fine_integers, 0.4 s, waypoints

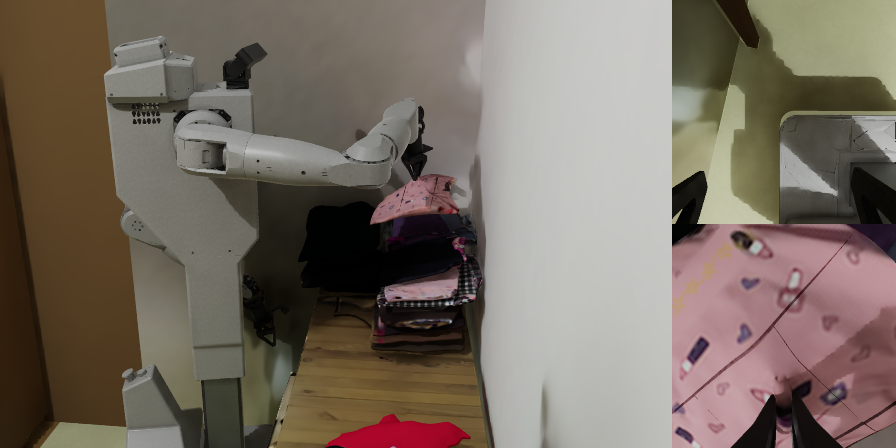R 633 78 421, 14 14 -98, 88 44 19, 9. L 172 242 -208, 37 0 -93, 0 -100 0, 89. Base. Head -16 47. Camera 125 -1965 1026, 12 93 -34, 99 -13 0
63322,7760,42055,16079,26235,2939,922,17176,24182,-20818,-30834,0,-5957,8912,0,0,0,-2732,8265

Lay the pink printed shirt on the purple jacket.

66900,16354,39123,15843,25844,3344,0,17181,24180,-20842,-30836,-6,-5974,8911,0,0,4,-2732,8292
